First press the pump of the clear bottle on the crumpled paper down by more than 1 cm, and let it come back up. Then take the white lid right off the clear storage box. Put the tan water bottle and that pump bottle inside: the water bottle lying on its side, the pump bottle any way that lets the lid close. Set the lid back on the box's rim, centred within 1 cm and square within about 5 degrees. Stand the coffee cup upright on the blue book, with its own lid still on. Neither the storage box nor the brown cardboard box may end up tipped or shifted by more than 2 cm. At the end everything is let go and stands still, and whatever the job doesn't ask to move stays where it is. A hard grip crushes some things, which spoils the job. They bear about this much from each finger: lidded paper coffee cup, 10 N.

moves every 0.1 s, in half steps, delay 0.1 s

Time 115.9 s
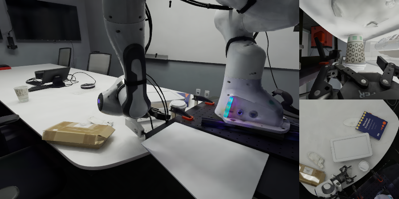C520 R518587441575539554442499582089e503455361

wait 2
R513506506
R524512513
R546524530
R564538547e491546491
R573546558e487558488
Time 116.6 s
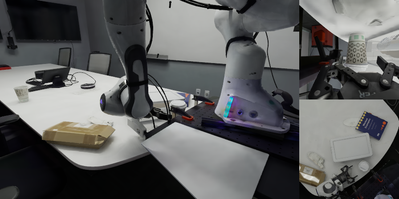C520 R522588442576538553443500582089e503456362

R576548565
R563540559
R550534549
R534526535e496546485
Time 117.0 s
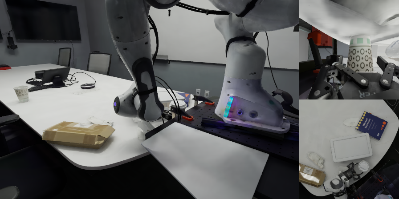C520 R533593449576538552443501582089e501463361

R523522527e500538484
R509514521
R502506516
R498502514500494502491
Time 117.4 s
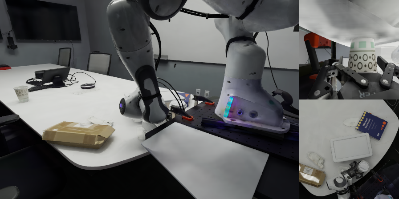C520 R538596452577538551444501583089e501467361

R496502512500494502491
R494498511502494502494
R497494510e510510473
R497482508e512500469
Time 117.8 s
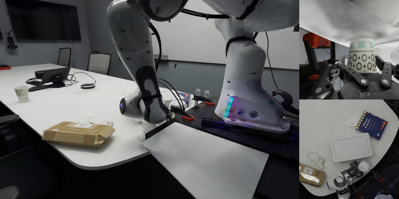C520 R538596453577539551444501583080e501468360

R499472506
R499462506
R499456504
R500450500
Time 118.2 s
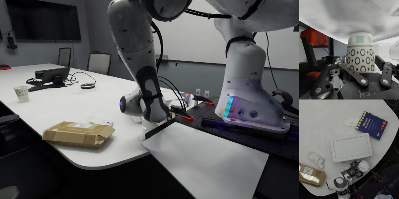C520 R537593454576537553443500582080e502467357

R501446494
R501446492
R501448490
R502462488
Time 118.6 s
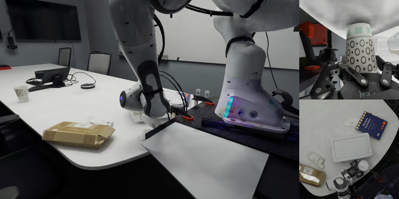C520 R537587455575537554442499582080e504463355

R501474490
R501482490
R501486494
R501488496
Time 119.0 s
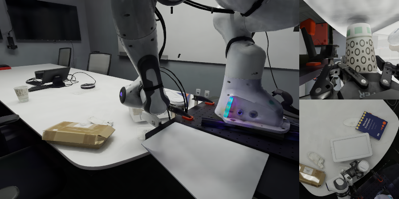C520 R537584454575539553443499582080e505460355

R501488496
R501488496
R498490498
R498492500
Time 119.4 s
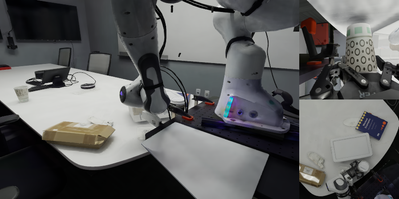C520 R538583454575539553443500582080e505459355

hold
hold
hold
hold
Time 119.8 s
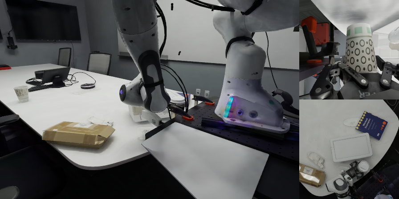C520 R537582454575539553442500581080e505457355

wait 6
R501490506
R503480510
R505446521
R506414527
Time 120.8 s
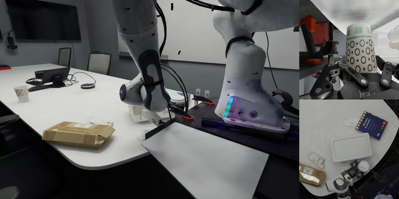C520 R538581455575538554442500581080e506456355

R510382532
R510366530494502501500
R513358526490502501500
R515360522488502502500
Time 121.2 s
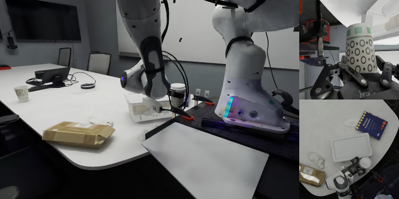C520 R538564463575535555442496581080e509449354

R515362522488502502500
R515366522488500502500
R513368524488500502500
R513370524488500502500
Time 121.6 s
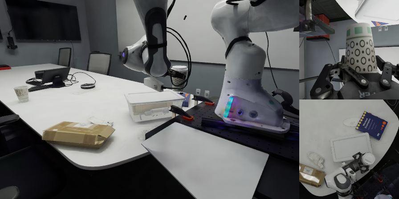C520 R540541471576535554443497582080e518435353

R512376534490502503500
R510382544490502503500
R513398568490508503500e523452539
R514410589492514503500e495466564
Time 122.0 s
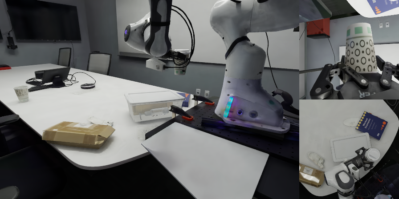C520 R544521478577536552445498583080e525426353

R513436611492522503500
R513456631492526503500
R511480643492530503500
R509498644494530503500
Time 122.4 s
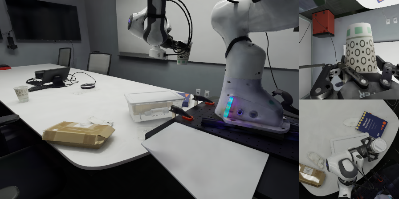C520 R549511493582537543454498589080e521424365

R503526640494530503500
R498546635494530503500
R494576620494526501500
R491598610494522499500
